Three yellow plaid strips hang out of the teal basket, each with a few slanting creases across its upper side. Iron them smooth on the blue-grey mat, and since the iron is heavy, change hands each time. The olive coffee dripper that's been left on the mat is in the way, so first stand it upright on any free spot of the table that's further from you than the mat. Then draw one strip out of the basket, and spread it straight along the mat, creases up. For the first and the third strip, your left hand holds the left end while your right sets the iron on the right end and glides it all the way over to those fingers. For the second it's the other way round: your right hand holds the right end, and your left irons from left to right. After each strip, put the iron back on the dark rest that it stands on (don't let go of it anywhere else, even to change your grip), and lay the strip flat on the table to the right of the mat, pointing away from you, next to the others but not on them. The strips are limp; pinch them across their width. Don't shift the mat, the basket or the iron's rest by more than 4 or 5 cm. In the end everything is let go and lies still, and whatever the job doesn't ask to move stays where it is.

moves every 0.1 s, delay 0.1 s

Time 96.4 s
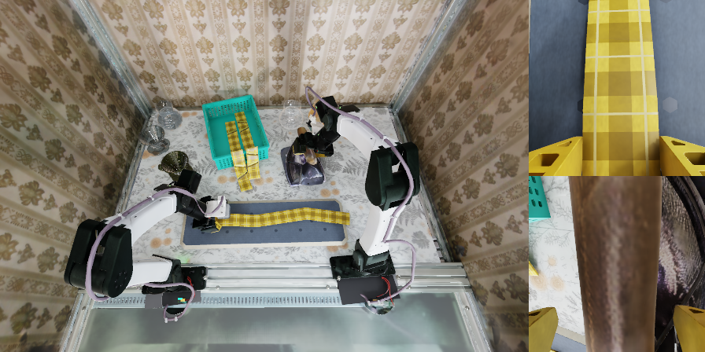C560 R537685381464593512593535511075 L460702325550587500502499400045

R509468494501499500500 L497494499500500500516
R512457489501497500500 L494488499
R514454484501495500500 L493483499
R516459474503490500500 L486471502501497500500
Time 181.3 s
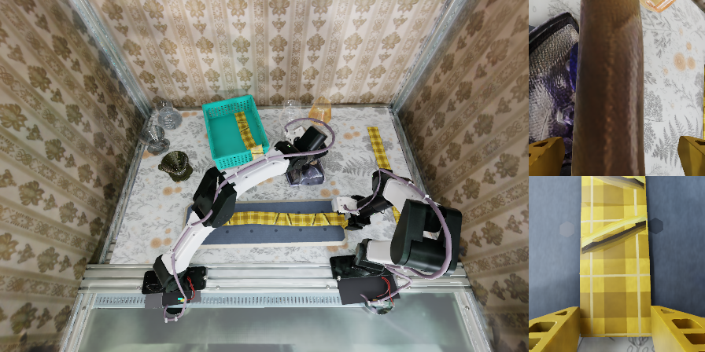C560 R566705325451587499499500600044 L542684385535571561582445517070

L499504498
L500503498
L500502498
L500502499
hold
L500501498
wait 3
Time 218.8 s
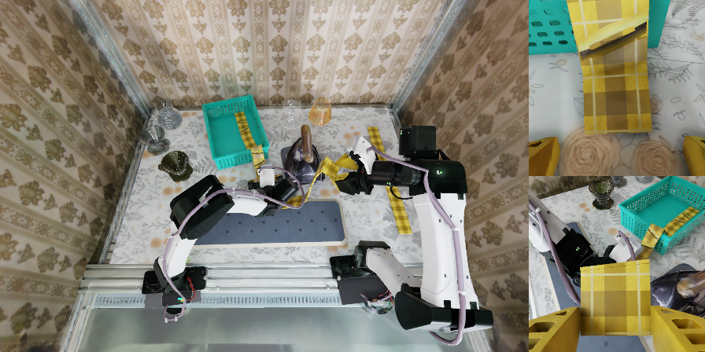C560 R545628333423548542549501587044 L497706369483551584598500520076

R509413525518519519490 L501503499
R512415525519520518490 L501503499
R516420528519521516490 L501503499
R521422530520522514490 L501503499
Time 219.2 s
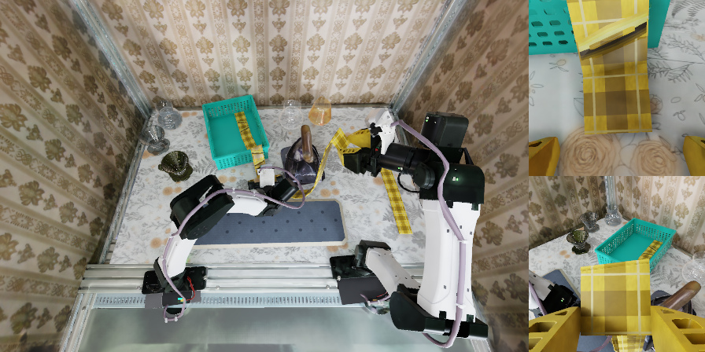C560 R547611341426531560564505576044 L497706369483551584598500520076

R527430533520524510490 L501503499
R531437534520525507490 L501503499
R528446529518522505490 L501503499
R531453533517522503490 L501503499
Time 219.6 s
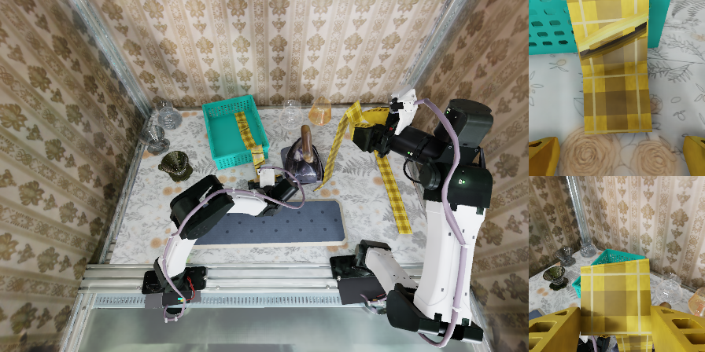C560 R554600349437520575578506563044 L497706369483551584598500520076

R534455535517523502490 L501503499
R535456533517523500490 L501503499
R536457533518523499490 L501503498
R537456534518523498490 L501503499
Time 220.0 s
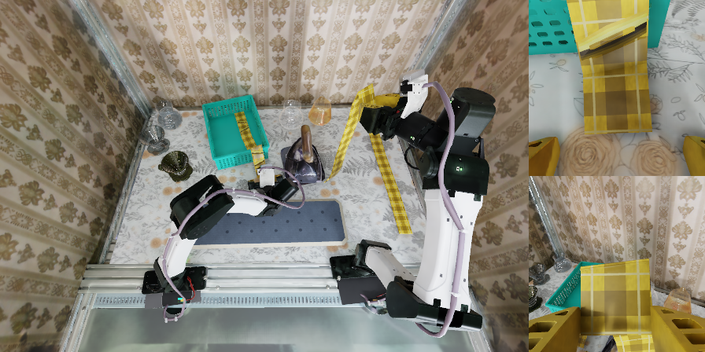C560 R561598360450518585587508549044 L497706369483551584598500520076

R537457535518523498490 L501503499
R537456536518522498490 L501503499
R537456536518521498490 L501503499
R536453536520521497490 L501503499
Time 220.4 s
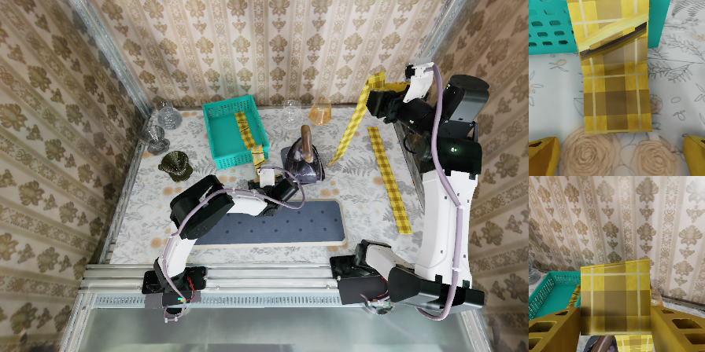C560 R570599373465519592594508534044 L497706369483551584598500520076

R528452524519516497490 L501503498
R526452525519515497490 L501503499
R525450528519514497490 L501503499
R528451535519515497490 L501503499
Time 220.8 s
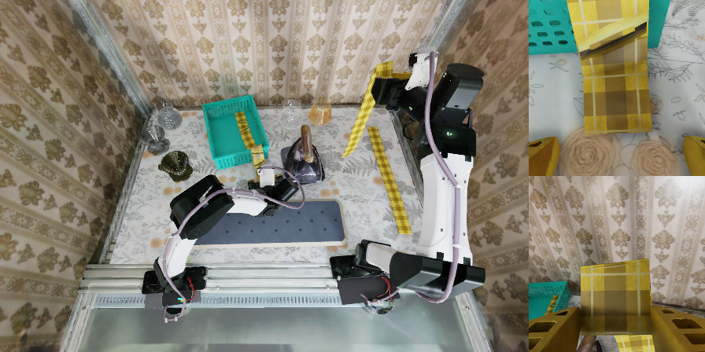C560 R577599382475517595597506524044 L497706369483551584598500520076

R523455527518513497490 L501503499
R521455528518511498490 L501503499
R520452530519511497490 L501503498
R521449537519510497490 L501503499
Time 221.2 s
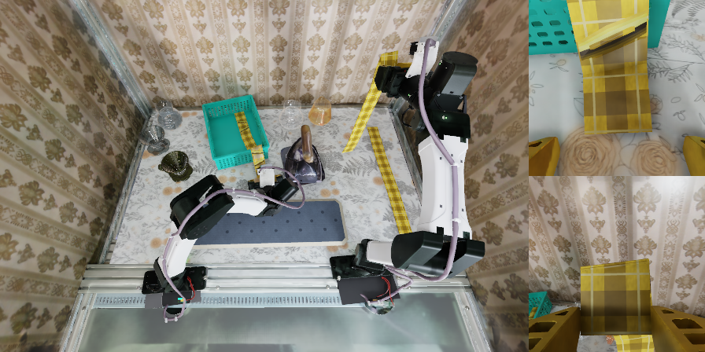C560 R582599394482517597598505517044 L497706369483551584598500520076

R518452529518509497490 L501503499
R518454529518509498490 L501503499
R517453531518508498490 L501503499
R518451538518508498490 L501503499
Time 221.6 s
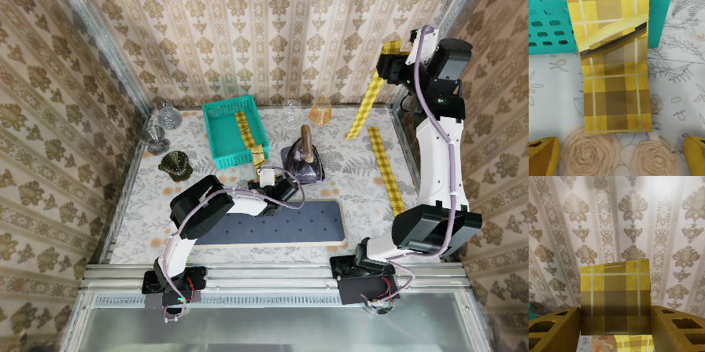C560 R586599405486516598599504514044 L497706369483551584598500520076

R515454530517507498490 L501503499
R514458530516507498490 L501503498
R515457531516507498490 L501503499
R516456538517507498490 L501503499
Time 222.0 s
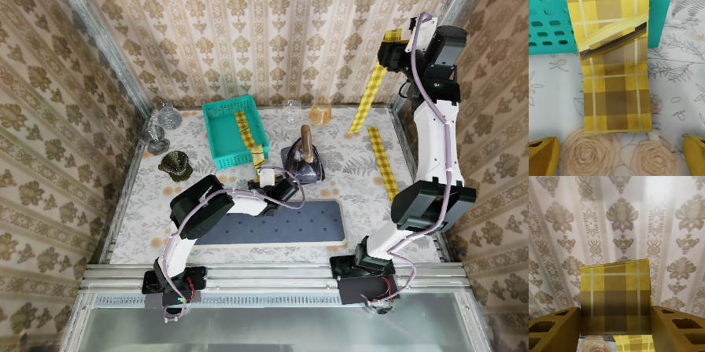C560 R589598417488514598599504511044 L497706369483551584598500520076

R514460529516507498490 L501503499
R514469529514507498490 L501503498
R514471530514507498490 L501503499
R514470531514507498490 L501503499
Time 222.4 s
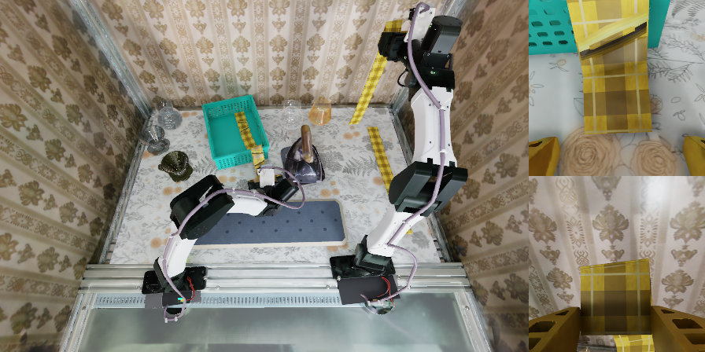C560 R593599428490513599599503510044 L497706369483551584598500520076

R514482530512507498490 L501503499
R514490528511506498490 L501503498
R511484519511506498490 L501503499
R510487510511506497490 L501503499
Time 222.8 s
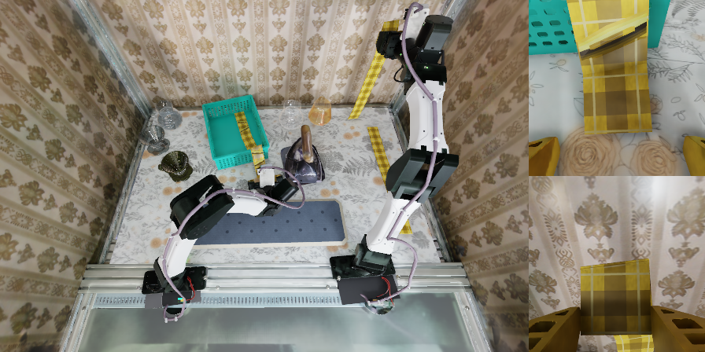C560 R595608437491517598600504508044 L497706369483551584598500520076

R510491501510506497490 L501503499
R510498489508505496490 L501503499
R508496477506505496490 L501503499
R507476471510505495490 L501503498
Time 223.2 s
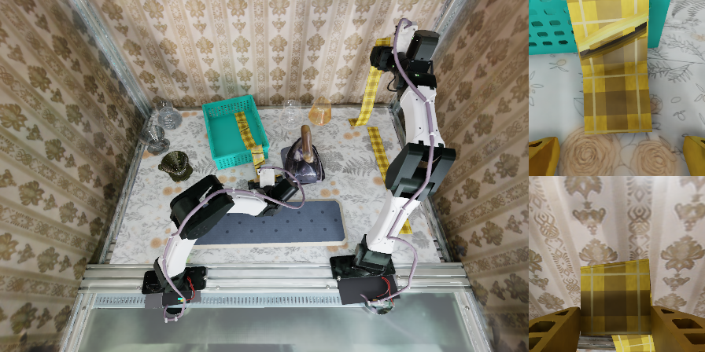C560 R596626437491529595599507507044 L497706369483551584598500520076

R508458464514504493490 L501503499
R509455462514504493490 L501503499
R509464460511504493490 L501503499
R508464474512503493490 L501503499
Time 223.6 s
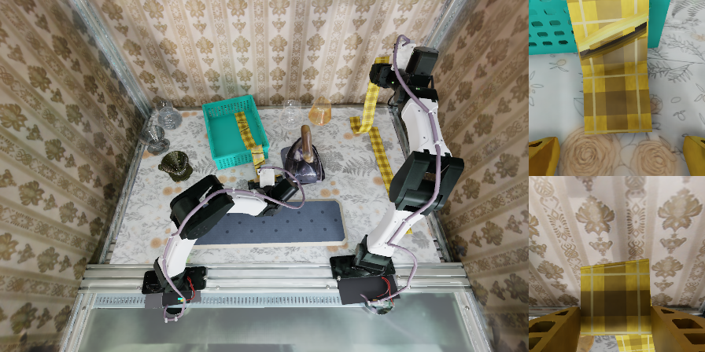C560 R597629425494534594600507505044 L497706369483551584598500520076

R506470473510502494490 L501503498
R506475469507502494490 L501503499
R505480461505502494490 L501503499
R504473468507501494490 L501503498
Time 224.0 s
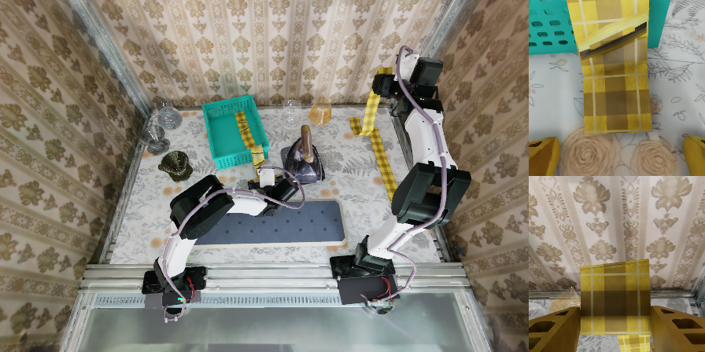C560 R598633415495538592600506503044 L497706369483551584598500520076

R503475467506501495490 L501503499
R503482466504500495490 L501503499
R504491460501501495490 L501503498
R504486469502501495490 L501503498
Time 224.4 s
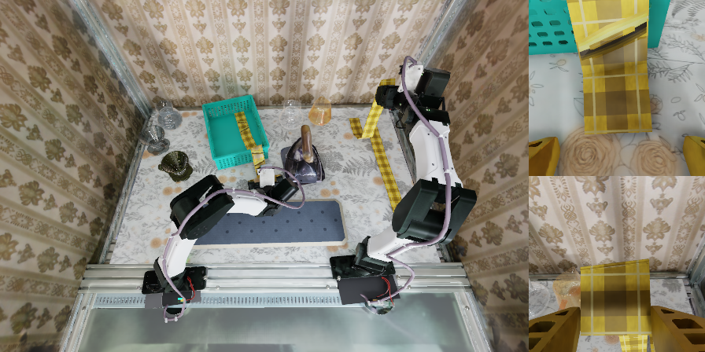C560 R598635403495543590600505503044 L497706369483551584598500520076

R503487470502500495490 L501503499
R503491468501500495490 L501503499
R503498462499500495490 L501503499
R503493470501500495490 L501503499
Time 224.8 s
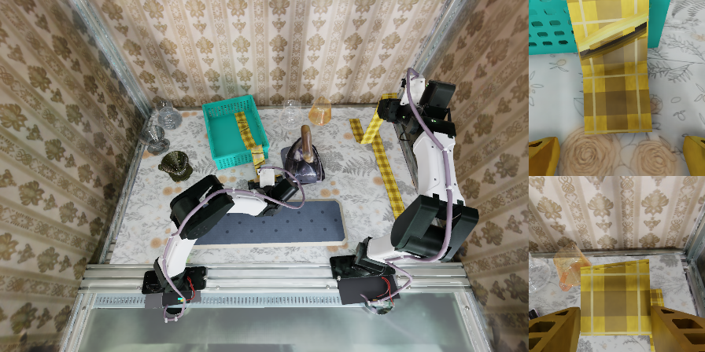C560 R598640392495551586600505502044 L497706369483551584598500520076

R502493472501499495490 L501503499
R503498471500499495490 L501503499
R503504466498499495490 L501503498
R502499474500500495490 L501503498
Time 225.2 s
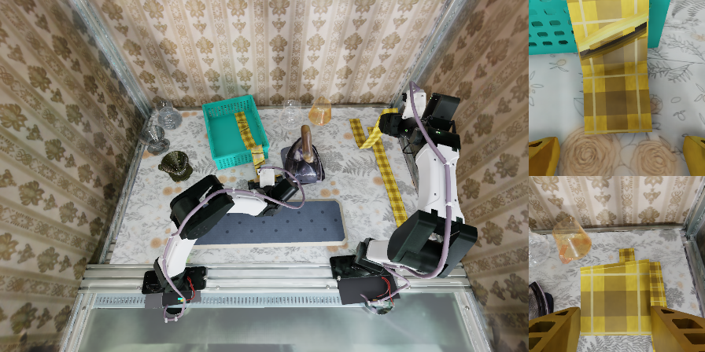C560 R599645382495558581600505502044 L497706369483551584598500520076

R502500476499499494490 L501503499
R502504475498499494490 L501503499
R504510470496499494490 L501503499
R503505476498499495490 L501503499
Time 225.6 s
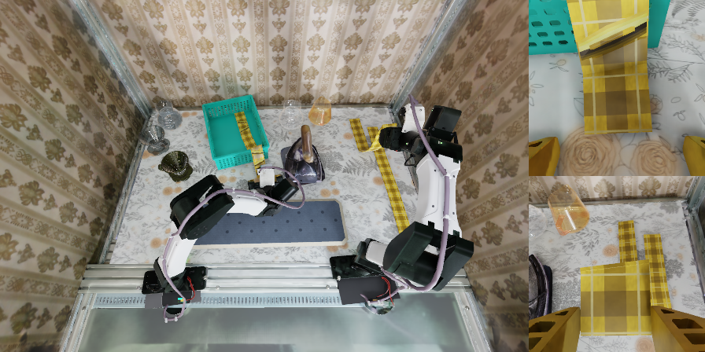C560 R599652372495566575600505502044 L497706369483551584598500520076

R503506478498499495490 L501503499
R503510477497499495490 L501503498
R503516473495499495490 L501503499
R504509479497499494490 L501503498
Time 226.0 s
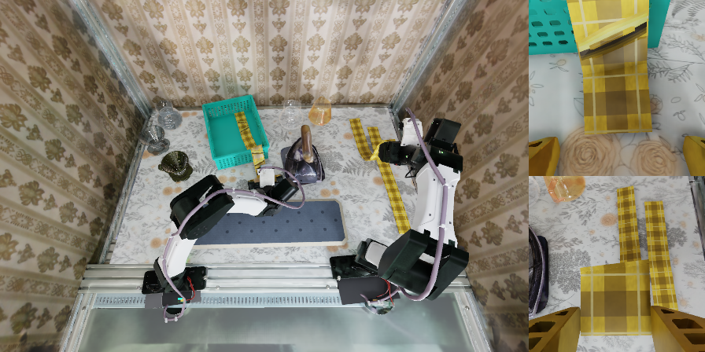C560 R598660363495573568600506502044 L497706369483551584598500520076

R504510480497499494490 L501503499
R505513479496499494490 L501503499
R506519474494499494490 L501503498
R506513480496499493490 L501503499
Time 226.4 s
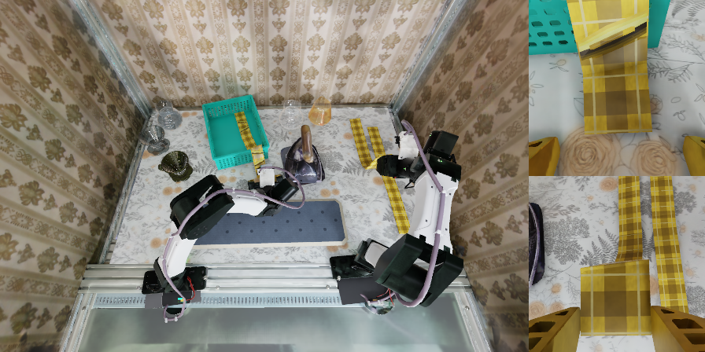C560 R598668354493580560600507502044 L497706369483551584598500520076

R507514480496499493490 L501503499
R508516479495499492490 L501503498
R510522474493500492490 L501503498
R509516480494500492490 L501503499
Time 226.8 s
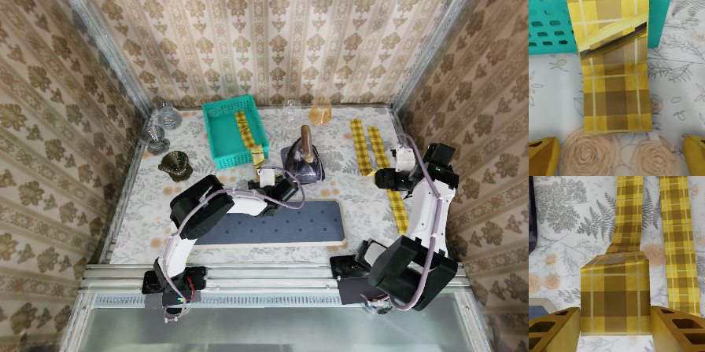C560 R597676346492585552600508503044 L497706369483551584598500520076

R510517479494500492490 L501503499
R511519478493499491490 L501503499
R511525472491500492490 L501503499
R510518479493499492490 L501503499
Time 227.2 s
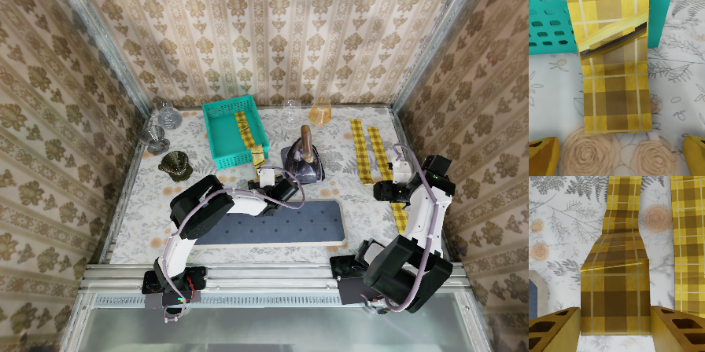C560 R597685338492590543600508502044 L497706369483551584598500520076

R510518478493499492490 L501503499
R511520477493499491490 L501503499
R512525472492499491490 L501503499
R512519478494499491490 L501503499
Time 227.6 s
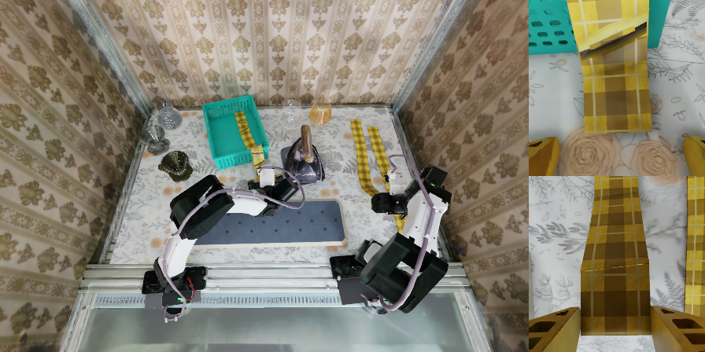C560 R597693329492594533600508502044 L497706369483551584598500520076

R513517480494499491490 L501503499
R513516481495498491490 L501503498
R513517480494498492490 L501503499
R513514483495498491490 L501503499
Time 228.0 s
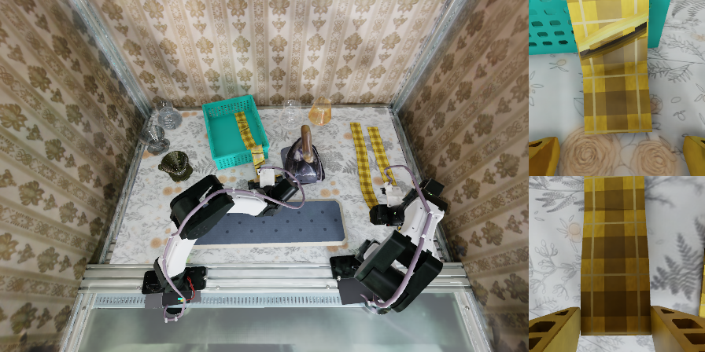C560 R597700321492596525600508501044 L497706369483551584598500520076

R514510488497498491490 L501503499
R514507492498498491490 L501503499
R515505495500499491490 L501503499
R515503496500499491490 L501503499
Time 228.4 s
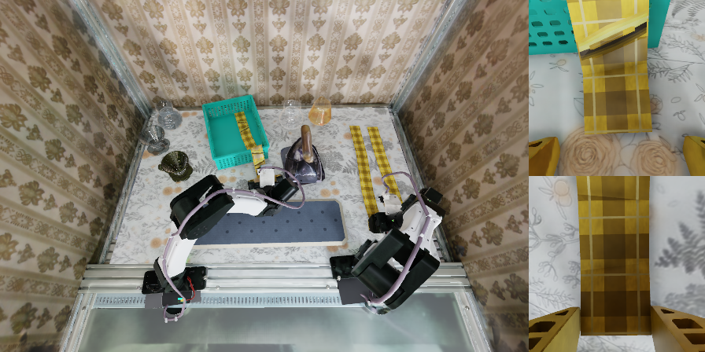C560 R596704317491598520600508502044 L497706369483551584598500520076

R515503496500499491490 L501503499
R515503496500499491490 L501503498
R514503496500499491490 L501503499
R513505494499499492490 L501503499
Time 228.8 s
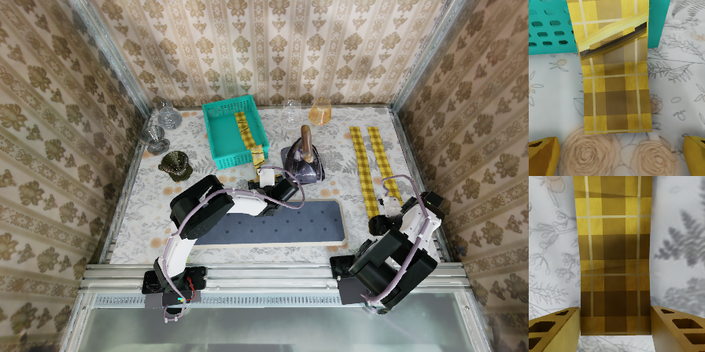C560 R597705316493598521600507503044 L497706369483551584598500520076

R512505494498500493490 L501503499
R512504495498500493490 L501503499
R512504495498500493490 L501503499
R512504495497501493490 L501503498
